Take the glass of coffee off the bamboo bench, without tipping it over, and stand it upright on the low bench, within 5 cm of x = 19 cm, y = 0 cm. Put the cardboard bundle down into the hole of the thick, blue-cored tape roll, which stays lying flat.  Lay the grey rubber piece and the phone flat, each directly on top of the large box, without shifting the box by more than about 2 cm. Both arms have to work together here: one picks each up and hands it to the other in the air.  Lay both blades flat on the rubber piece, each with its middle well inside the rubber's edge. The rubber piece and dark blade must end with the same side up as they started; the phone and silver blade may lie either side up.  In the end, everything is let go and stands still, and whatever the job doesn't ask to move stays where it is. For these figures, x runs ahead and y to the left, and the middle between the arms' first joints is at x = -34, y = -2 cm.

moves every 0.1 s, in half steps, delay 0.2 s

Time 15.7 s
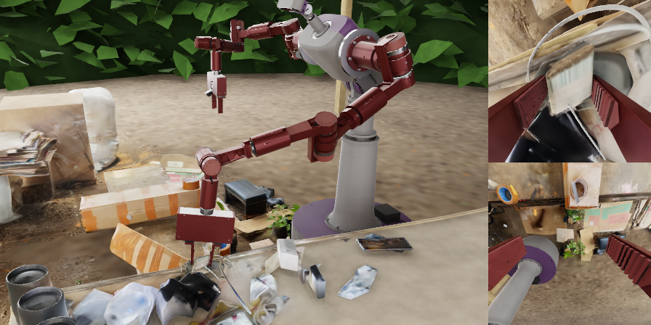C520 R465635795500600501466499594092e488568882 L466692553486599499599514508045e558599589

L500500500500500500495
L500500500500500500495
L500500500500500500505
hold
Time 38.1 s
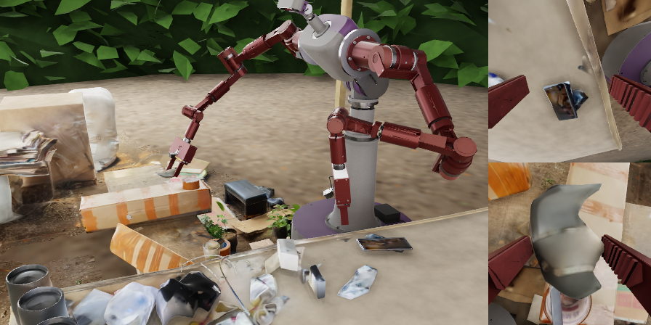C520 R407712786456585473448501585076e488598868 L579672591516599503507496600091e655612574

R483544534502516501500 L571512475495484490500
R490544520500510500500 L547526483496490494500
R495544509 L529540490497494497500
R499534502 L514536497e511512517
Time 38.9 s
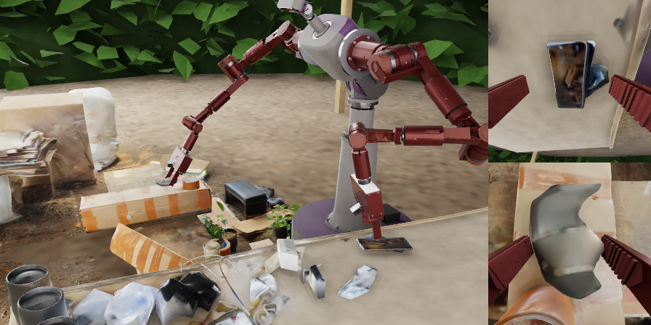C520 R402727796452585480463500593076e490606863 L598681584523597501492501600091e671604577

hold
R505510498 L505518504
R510522497503502499500 L508536507
R508524496 L508550507501502498500
R503518499 L507554505
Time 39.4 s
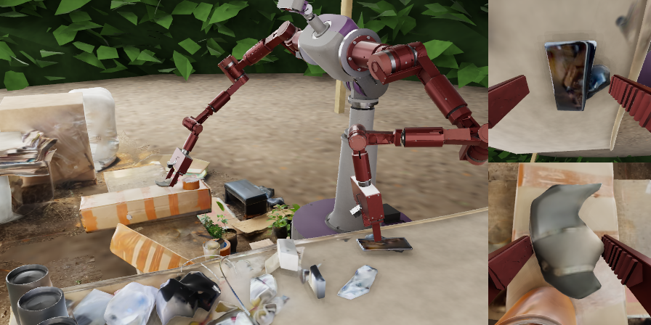C520 R403729796452585481463500593076e490607862 L599683584523597500492501600091e672604578

R500514500 L505542504
R500510500 L502526501
R500504500 L500512500
hold
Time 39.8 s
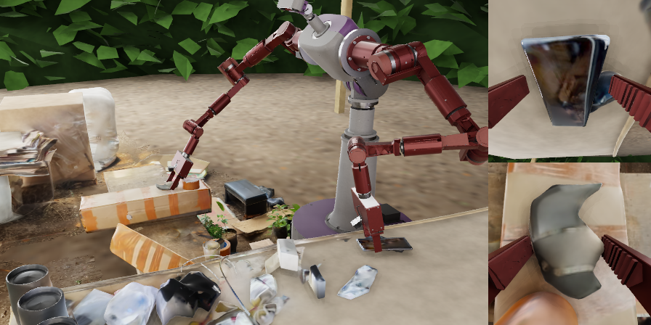C520 R403732796452586482463499593076e490609860 L600693585524597501493501600091e672607580

hold
hold
R501500498500500500517 L500500500500500500492
R500500500500500500517 L500500500500500500492
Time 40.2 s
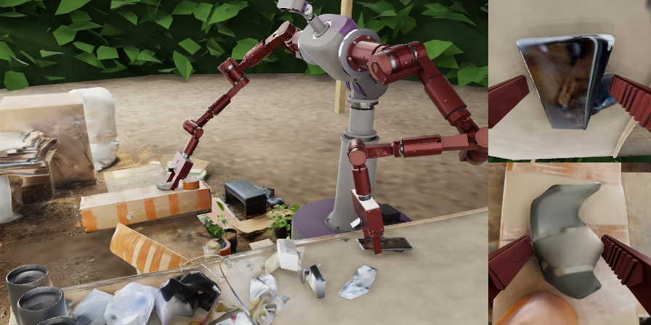C520 R403733796452586482463499593076e490609860 L600694585524597501493501600091e672607581

R500500500500500500507 L500500500500500500484
L500500500500500500484
L500500500500500500484
L500500500500500500484
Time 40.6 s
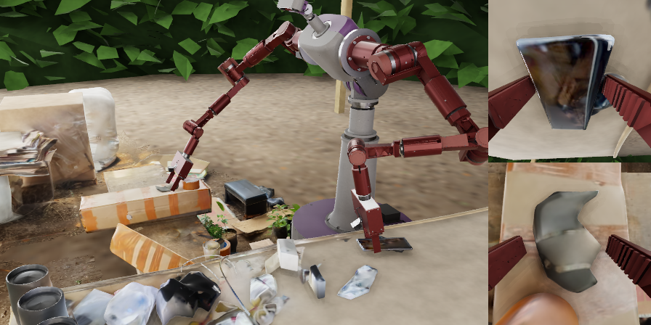C520 R403733796452586482463499593092e490609860 L600694585524597500493501600074e672607581

L500500500500500500484
L500500500500500500492
L500500500500500500492
L500500500500500500492
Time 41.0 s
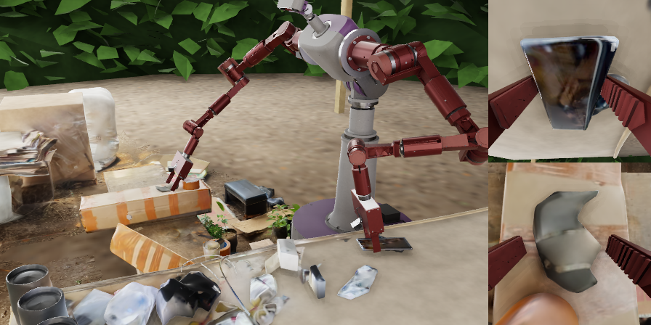C520 R403733796452586482463499593092e490609860 L600694585524597500493502600070e672607581

hold
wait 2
R504484501 L499480504
R506468502 L495462507
R513444500500496500500 L486448516500496500490
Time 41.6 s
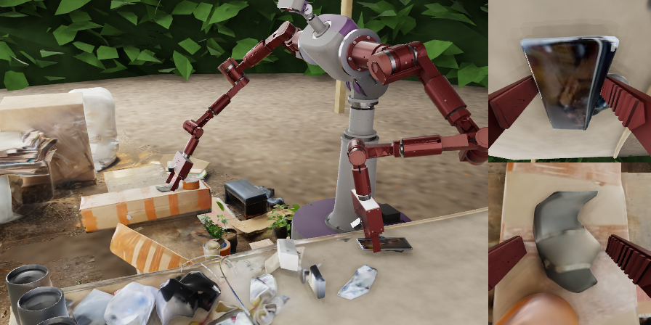C520 R404732796452586481463500593092e490608861 L600693585524597501493501600070e672607580

R520424497499494502500 L475440523500492500490
R527420484499486502500 L456456533500484500490
R536426471500480500500 L443472539500478500490
R548432452497472501500 L420486554501468503490
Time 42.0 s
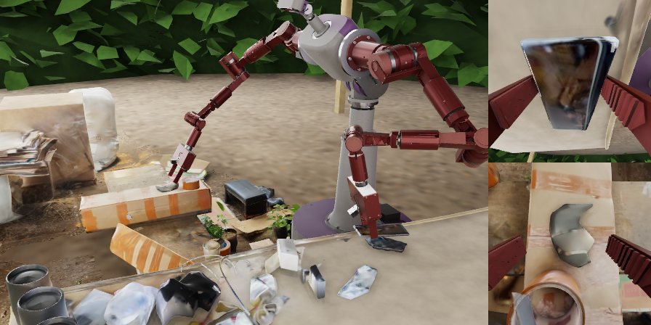C520 R408720795453586479460500592092e491602868 L597683589524597502488501599070e668609580

R555438439497464501500 L402496562501462503490
R558442434497462501500 L396500568501460503490e392590545
R558440430497460501500 L393498569499458502490e388580548
R559444428496460500500 L393498571502458501490
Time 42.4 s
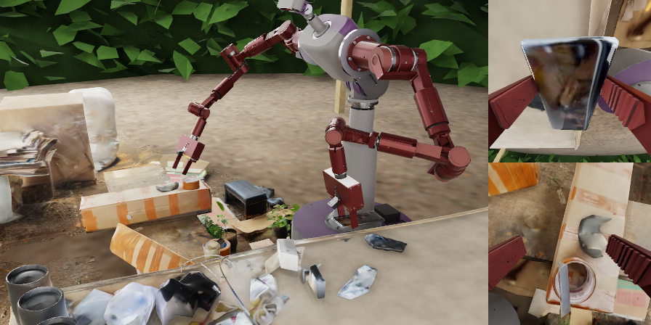C520 R419706784459585468440501580092e490594875 L580680601523597508463501593070e651624584

R556448425496462500500 L396498568502460501490
R558452419497460501500 L393498571499460502490
R557456415497460501500 L394500572499458502490
R555460409496460500500 L396502573502458501490
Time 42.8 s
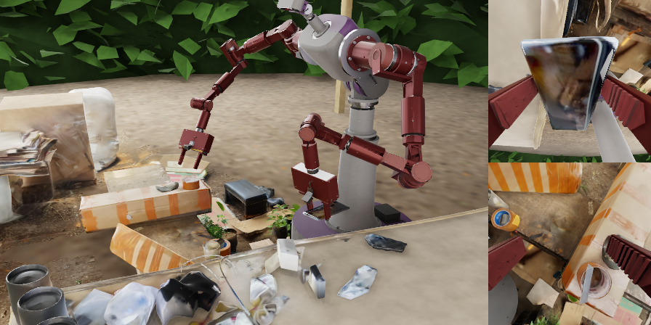C520 R431695768470584455418502558092e489589875 L558681615519597515435501576070e629637594

R556462408496460500500 L396504573502460501490e414514543
R554466407496460500500 L396506573500458500490e418508542
R552468406496460500500 L399506571500458500490
R553470404496460500500 L399508576501460503490
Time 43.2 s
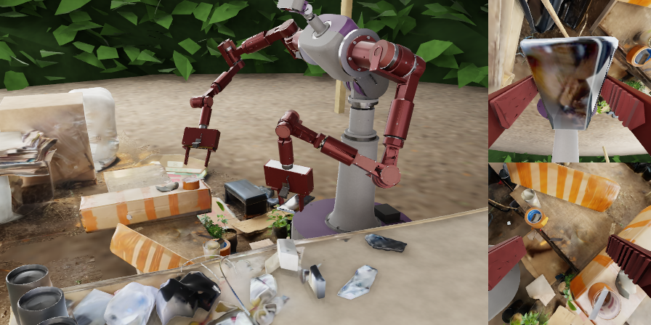C520 R444687749485582445405502530092e484589869 L536682630513597520414501551070e610642606

R553470404497460501500 L399512576499458502490
R553470404497462501500 L399512576500458500490
R551468404496460500500 L401512576502460501490
R548472411496462499500 L402514575500458500490
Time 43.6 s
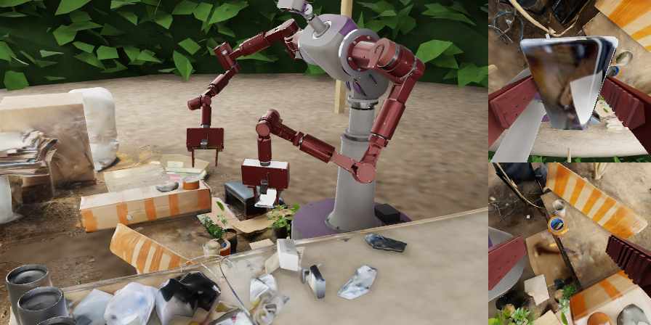C520 R455681729502581442400502500092e479593857 L515684646506597523402501520070e595644618

R545474419498468499500 L401514576500458500490
R538486431497474501500 L407512572499462502490
R530496441497480501500 L416510567499464502490
R522514453500488500500 L430508555502470501490
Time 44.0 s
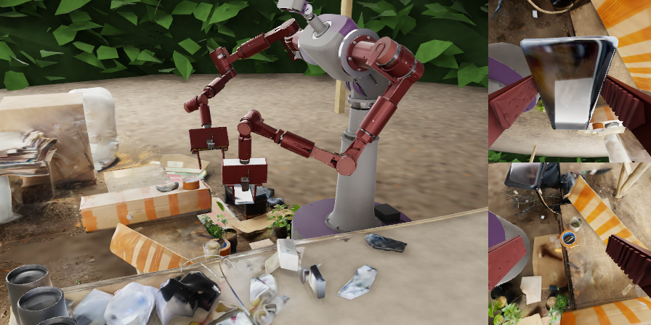C520 R465676712517580442404501474092e475596842 L494688661498597524401501488070e583642631

R518526458500494500500 L443506545502478501490e462478511
R513524471 L459504530499484502490e471482491
R509518482 L474502518499490502490
R503510492 L489502507
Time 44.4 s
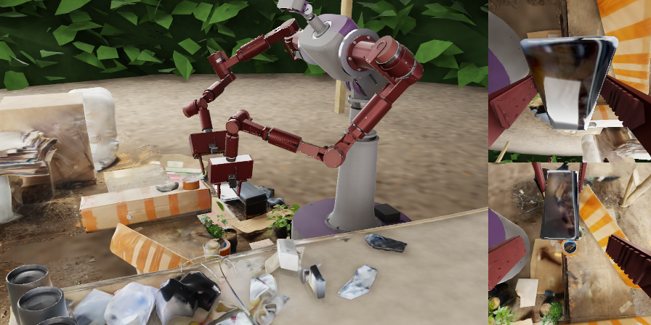C520 R469678702521579443406500466092e474599832 L481690672493597524405501468070e574638638

hold
hold
hold
R506514485
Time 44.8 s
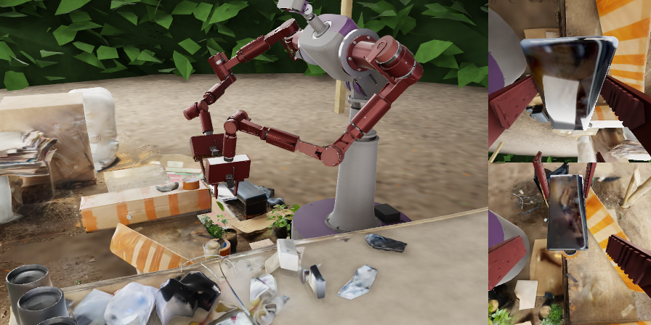C520 R469679700521579443406500466092e475601829 L479690673492597523406501465070e573637638

R509528469
R515540459
R517546453
R516536463
R512524474
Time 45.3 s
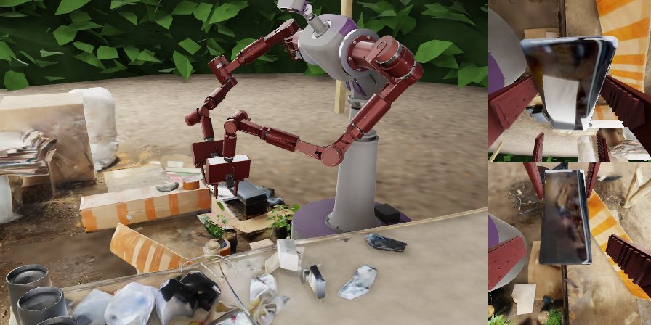C520 R471686694521579443406500466092e476604824 L479690673492597523406501465070e573637638

R505510487
R501502496
hold
hold
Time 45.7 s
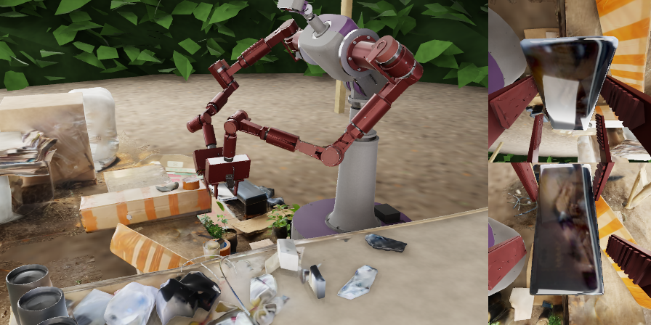C520 R473690689521579443406500466092e478607818 L479690673492597523406501465070e573637638

hold
R502500501500498500492
R500500500500498500492
R500500500501500498484
R500500500500500500484
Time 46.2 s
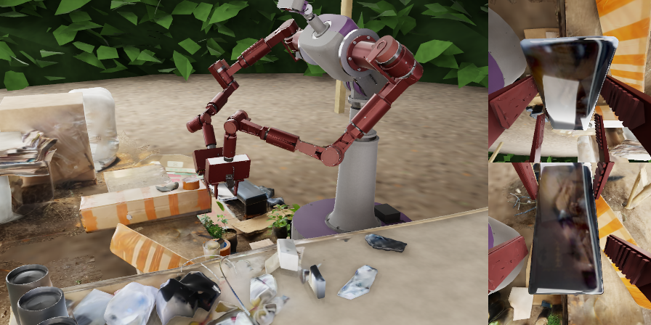C520 R473690689521580443406500465087e478607818 L479690673492597523406501465070e573637638

R500500500500500500484
R500500500500500500484
R500500500500500500484
R500500500500500500492
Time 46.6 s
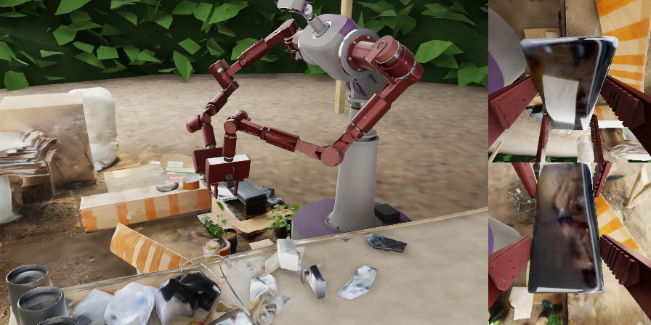C520 R473691689521580443406500466073e478607818 L479690673492597523406501465070e572637638

R500500500500500500492
R500500500500500500492
hold
hold
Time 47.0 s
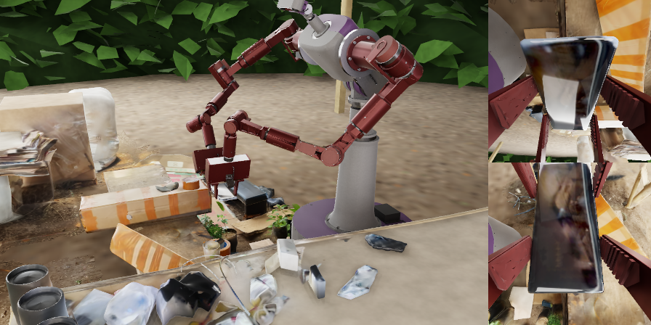C520 R473691689521580443406500466072e478607818 L479690673492597523406501465070e572637638

hold
L500498500500500500522
L500500500500500500522
L500500500500500500510
hold
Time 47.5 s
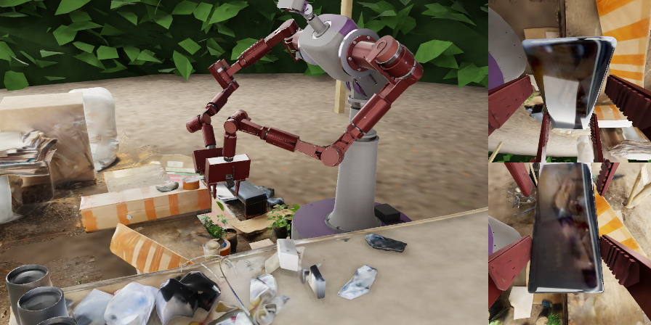C520 R472691690521580443406500465072e478607818 L479690673492597523406501465086e572637638

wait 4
R493500519 L502484494
R486500538 L505468487
R468504569500504500490 L511446470
R453504591500508500490 L518432458e495490451
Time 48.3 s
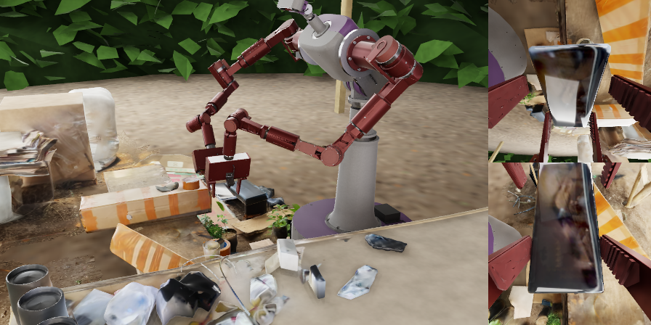C520 R472691692521580443406500465072e478607821 L479688673492597523406500465091e572637637

R432512598502522501490 L526436441e501492439
R417518593502532501490 L533448429
R408522587500538500490 L537458422
R406524582500542500490 L539466425
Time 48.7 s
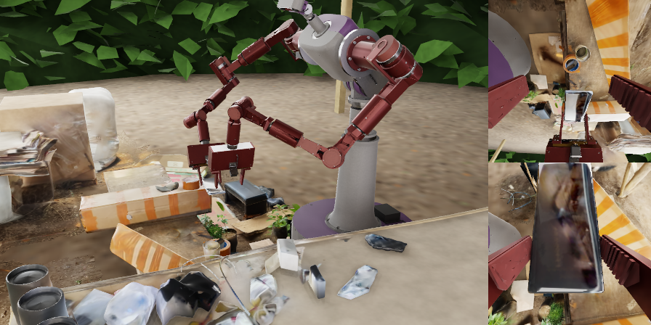C520 R460692710514580442403500476072e478605836 L483674663491597524406500465091e573636628

R404524582500542500490 L534474436
R404524580500542500490 L528480448
R404524580500544500490 L520486465
R404524580499544502490 L513490477
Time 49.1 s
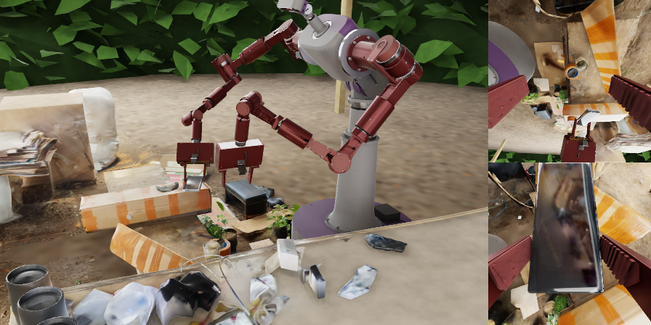C520 R441697727497580440400501506072e481604848 L490667649491597523406500465091e577637620

R404524582499542502490 L506496489
R404524582502542501490
R404524580502544501490
R405522578499542502490
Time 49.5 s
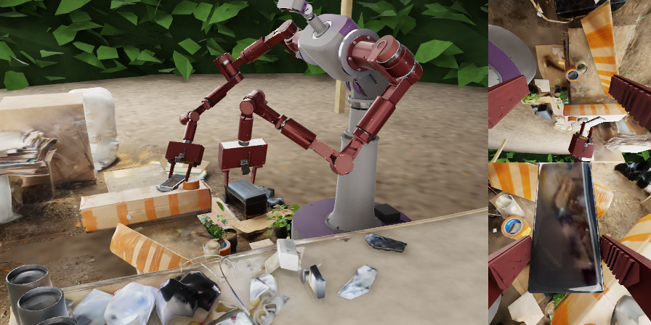C520 R420702744477580444408500538072e483603855 L493666645491597523406500465091e579637618

R407526579499542502490
R411532578500542500490
R412540576500542500490
R412546576500544500490
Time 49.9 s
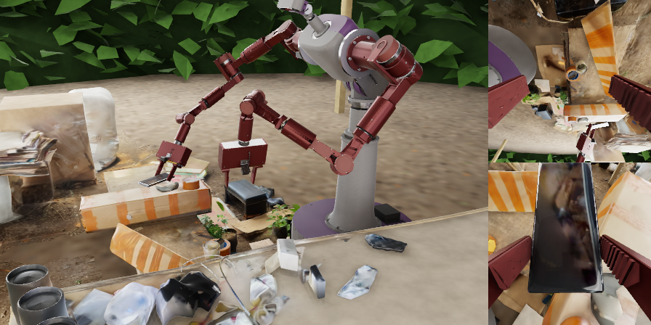C520 R400708761460580455425500566072e484604855 L493666645491597523406500465091e579637618

R423550570502540501490
R432550562502536501490
R446542548499528502490
R458534538499522502490
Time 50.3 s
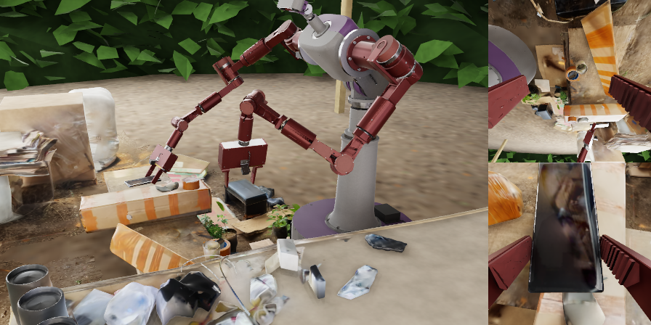C520 R382717777448580470450500586072e483608847 L493666645491597523406500465091e579637618

R476540525500514500490
R486546508498508499490
R496542499
R501536498
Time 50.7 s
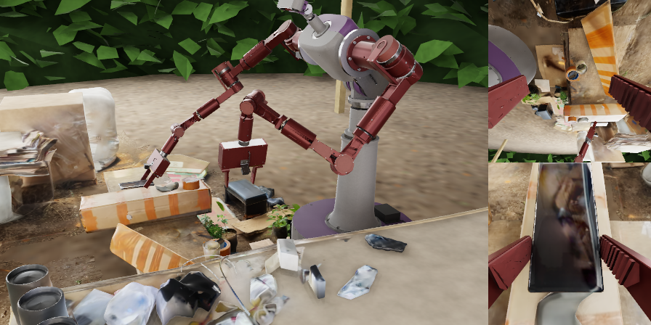C520 R374726784443579478462499592072e483613836 L493666645491597523406500465091e579637618

R501524496
R501514496
R500506500
hold
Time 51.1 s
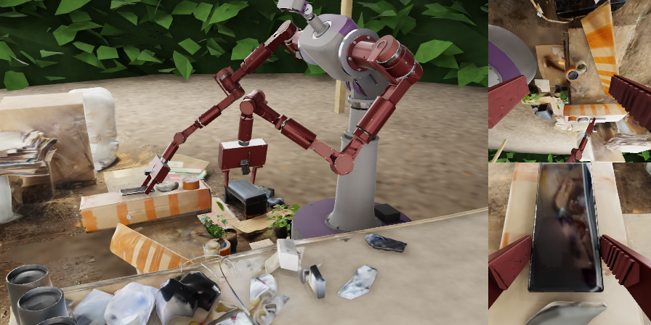C520 R374733785443579478463500593072e485617827 L493666645491597523406500465091e579637618

hold
hold
R500500500500500500521
R500500500500500500521
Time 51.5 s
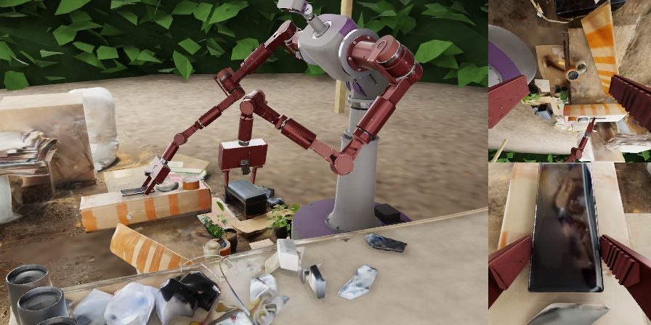C520 R374734785443579478463500593072e485618826 L493666645491597523406500465091e579637618

R500500500500500500508
hold
hold
hold
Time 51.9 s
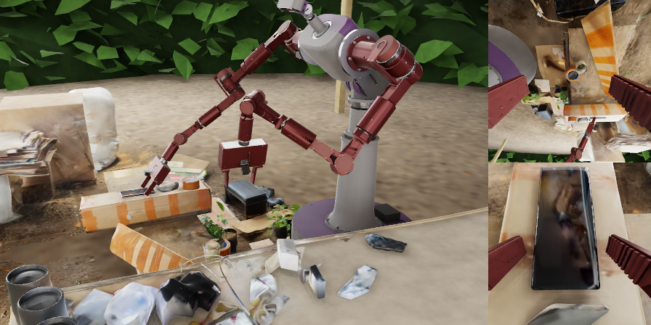C520 R374733785443579478463500593092e485617828 L493666645491597523406500465091e579637618

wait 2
R508484503
R515466506
R530448517505494498495
R543436522508494495495
R561444531514490486484
R577454535516486480484
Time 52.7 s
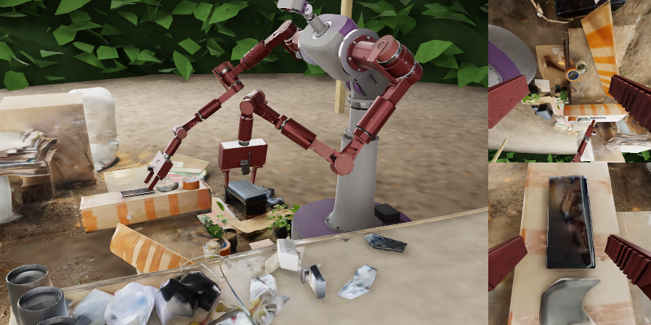C520 R379726786445581478464501593090e483611842 L493666645491597523406500465091e579637618

R592462540516486474484
R602466542518484468484
R607474533519484466484
R610482526519484466484
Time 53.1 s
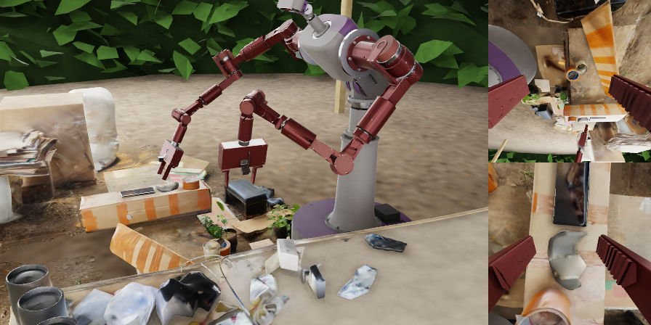C520 R397717793462591483455498589067e482599858 L493666645491597523406500465091e579637618

R604494513518484468484
R597502504517486470484
R580508498513488477484
R563512496511490483488
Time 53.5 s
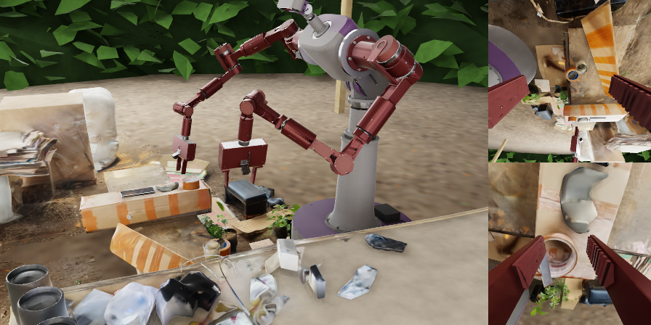C520 R420714798487599494444498583043e481593862 L493666645491597523406500465091e579637618

R541526498509494488493
R525538496505496493500
R513534499
R506526500
